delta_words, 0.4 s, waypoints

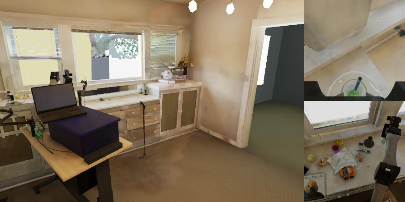R -1209 515 2634, 0 76 65, 100 0 0, 41. Camera 617, 0 27 96, 100 0 0

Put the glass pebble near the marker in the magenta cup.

R left 7 up 83 near 4 tipaway 7 cw 2 close 1
